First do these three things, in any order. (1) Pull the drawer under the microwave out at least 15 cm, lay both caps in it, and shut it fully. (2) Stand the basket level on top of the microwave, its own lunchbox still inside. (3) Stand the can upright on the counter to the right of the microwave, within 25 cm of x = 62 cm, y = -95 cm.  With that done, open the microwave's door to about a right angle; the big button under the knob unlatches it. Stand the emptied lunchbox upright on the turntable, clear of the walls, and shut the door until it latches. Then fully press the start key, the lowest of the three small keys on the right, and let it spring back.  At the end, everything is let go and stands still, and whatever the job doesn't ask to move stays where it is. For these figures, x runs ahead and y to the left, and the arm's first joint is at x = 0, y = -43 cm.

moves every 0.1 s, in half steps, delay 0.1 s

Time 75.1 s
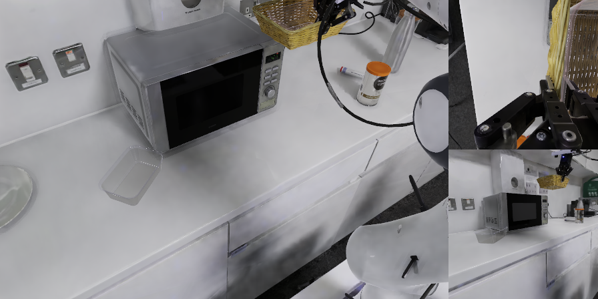C546 R562603451485597521449474582014e583560318

R329512472
R327510473
R326510475
R323510479
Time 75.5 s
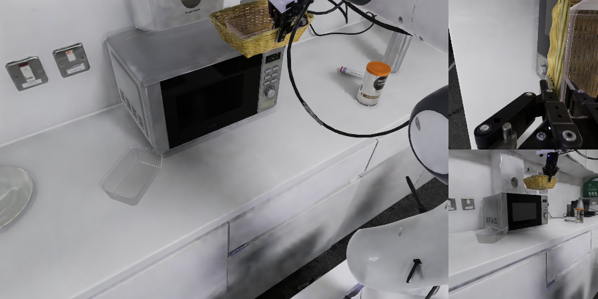C546 R535605445486597522449474582014e579560316

R325508493
R327506505
R348508536502500506490
R369510560500498506490
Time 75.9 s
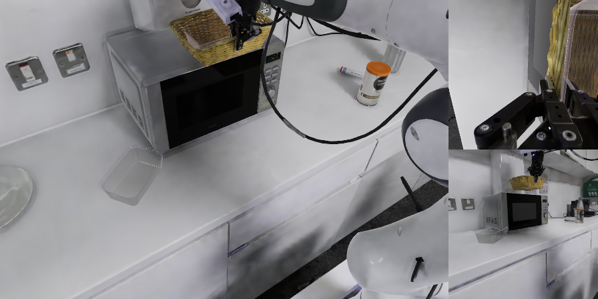C546 R507607439488596524449474582014e577561321

R399518571499498509490
R420526573497498510490
R443532557497498510490
R457532539499498507490
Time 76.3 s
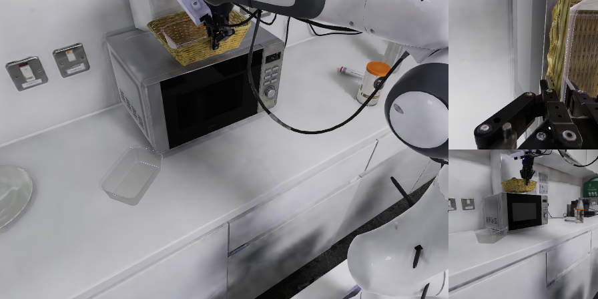C546 R495611445488596524449474582014e575563334

R468530522500498506490
R474526511
R478516505
R482510503
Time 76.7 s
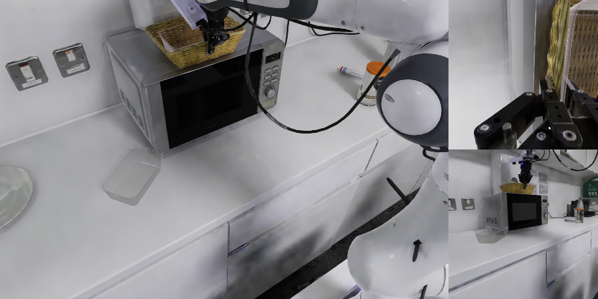C546 R492615449487597522449474582014e575564339

R486508502
R486508502
R486508502503498503530
R486508502503498503530
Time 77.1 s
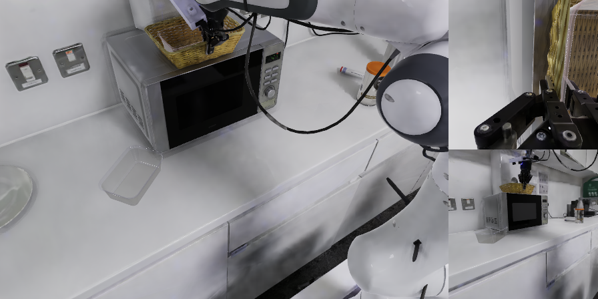C546 R492615449486597522449474582014e575564339

R489508500503500501529
R493508499501500502520
R497504499500500500511
hold
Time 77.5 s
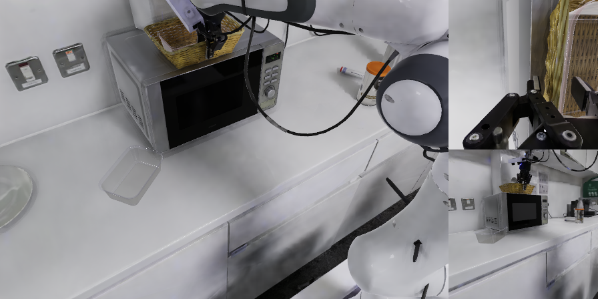C546 R490616449485596523449472582043e574564339

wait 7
R506474493
R510450487
R515424479
R518406471
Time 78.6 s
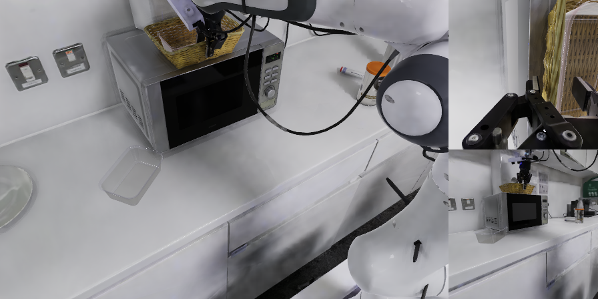C546 R490614449485596524449472581044e575564339

R528410437
R537420405
R550442372
R563458352
